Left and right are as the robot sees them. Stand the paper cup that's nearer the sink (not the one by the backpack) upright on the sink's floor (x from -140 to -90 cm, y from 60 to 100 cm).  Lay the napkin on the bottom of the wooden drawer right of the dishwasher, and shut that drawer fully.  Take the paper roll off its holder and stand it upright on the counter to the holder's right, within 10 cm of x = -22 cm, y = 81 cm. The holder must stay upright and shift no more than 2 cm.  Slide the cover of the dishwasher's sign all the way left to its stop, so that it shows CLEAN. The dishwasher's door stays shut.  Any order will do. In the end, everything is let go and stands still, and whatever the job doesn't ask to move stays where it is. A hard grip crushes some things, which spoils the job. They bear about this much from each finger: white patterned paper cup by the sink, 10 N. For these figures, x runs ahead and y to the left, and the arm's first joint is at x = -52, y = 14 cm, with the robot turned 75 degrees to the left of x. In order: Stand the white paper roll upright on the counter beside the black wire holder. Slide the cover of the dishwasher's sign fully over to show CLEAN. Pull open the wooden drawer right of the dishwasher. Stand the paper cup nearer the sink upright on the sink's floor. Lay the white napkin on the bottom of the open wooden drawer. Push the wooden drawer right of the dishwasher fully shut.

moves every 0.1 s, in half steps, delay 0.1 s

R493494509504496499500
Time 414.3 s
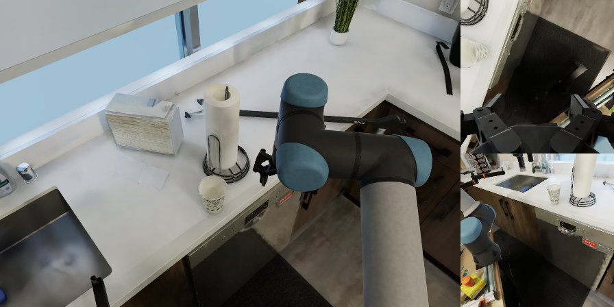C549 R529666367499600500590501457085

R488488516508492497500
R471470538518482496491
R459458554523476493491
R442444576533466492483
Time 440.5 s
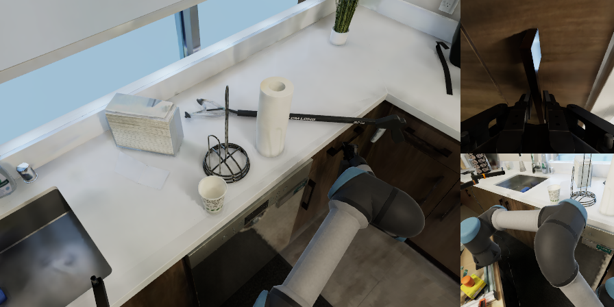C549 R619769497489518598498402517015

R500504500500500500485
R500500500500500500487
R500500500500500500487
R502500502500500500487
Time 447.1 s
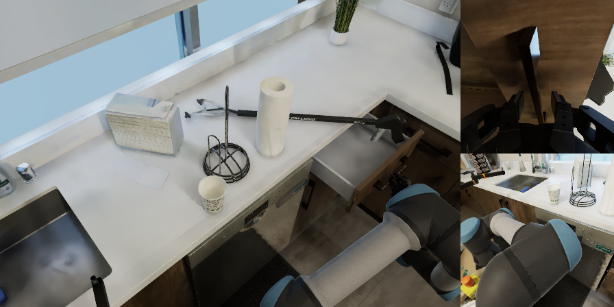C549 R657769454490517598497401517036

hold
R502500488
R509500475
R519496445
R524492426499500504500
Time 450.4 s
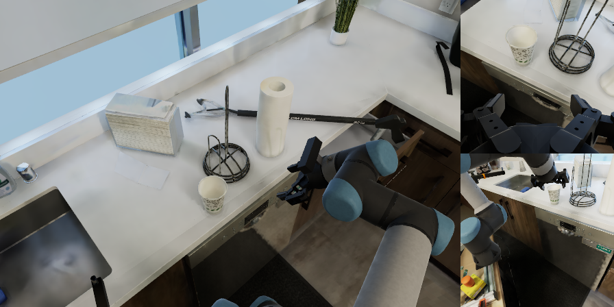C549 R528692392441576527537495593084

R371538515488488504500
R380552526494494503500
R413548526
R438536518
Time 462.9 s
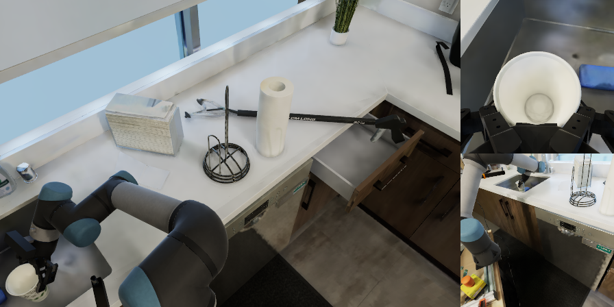C549 R356749344463577448419500558075

R502582498
R502558498
R500544500
R500530500
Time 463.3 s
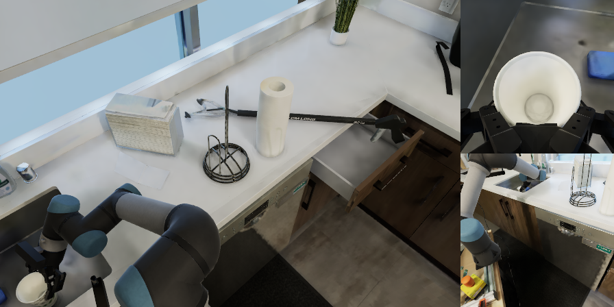C549 R356761344463577448419500558075

R500528498
R500516498
R502508498
R502502500
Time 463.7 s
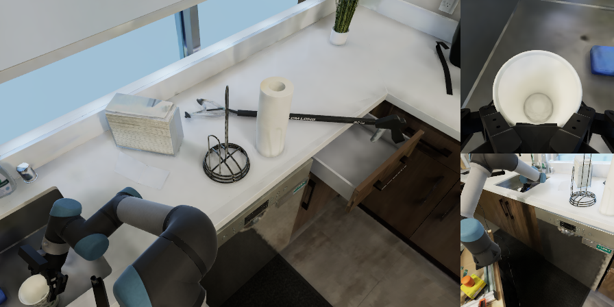C549 R356764344463577448419500558075

hold
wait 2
R500500500500498500510
R500500500500498500510
R500500502500500500509
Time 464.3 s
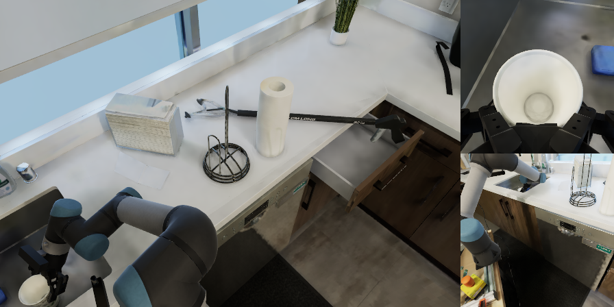C549 R356764343463577448418500557085

hold
hold
hold
hold
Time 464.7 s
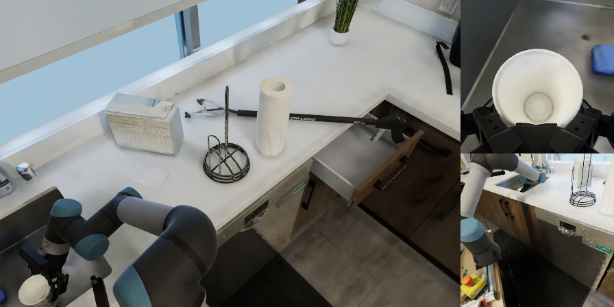C549 R356764344463577448418500558085

hold
R505488507
R510476515
R520454532
R528440541
R532424546
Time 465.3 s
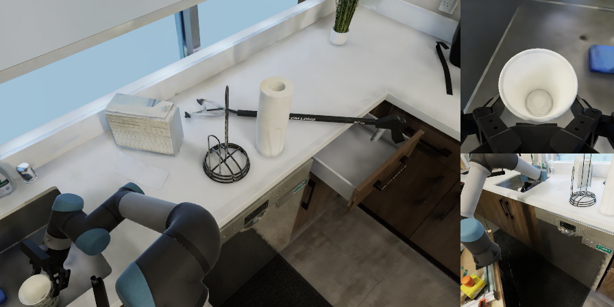C549 R360758348463577448419501558085

R532416546
R528392541
R525374537
R527368535502504498500
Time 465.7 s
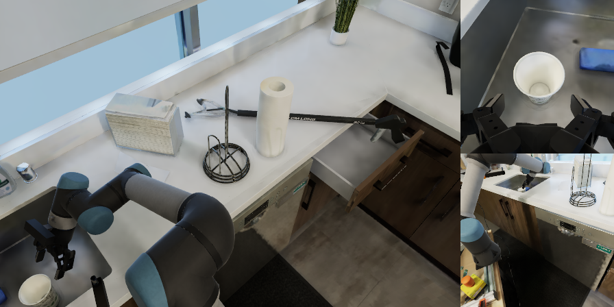C549 R365741355463577447419501558085

R529374538503510496500
R534396546506524487495
R539416551508536481495
R546442560510552470489
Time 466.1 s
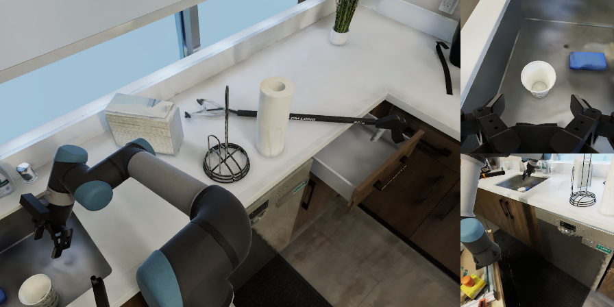C549 R371722363463581454427505568080

R551456564512560466493
R553466566515566462488
R553468564513566462493
R553468564513566462487
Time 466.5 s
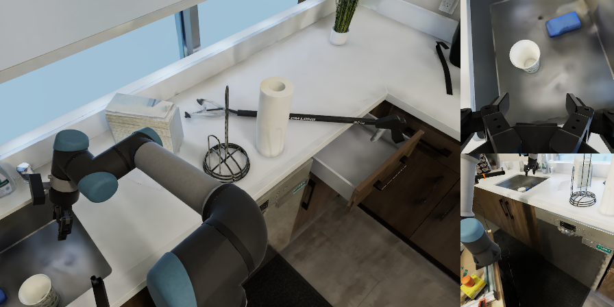C549 R380716375469592475461512591067

R553468564513564462493
R555468567513562464487
R555468567513562464494
R562478570512554470489
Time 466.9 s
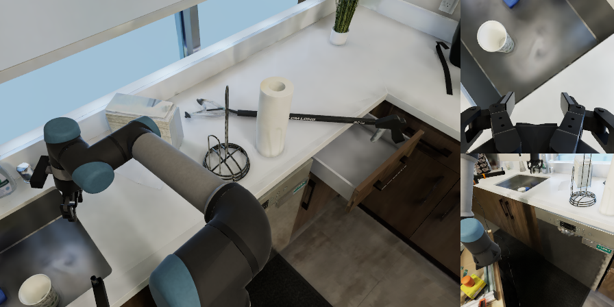C549 R390711387486599492503508600054

R567486576510546472495
R578500584506532481494
R583506592504524485500
R592516601503512494500
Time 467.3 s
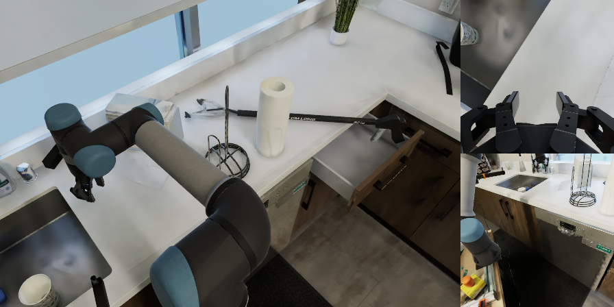C549 R404709402498600499527501596049

R597522604501506496500
R592524599
R585522590
R561518563
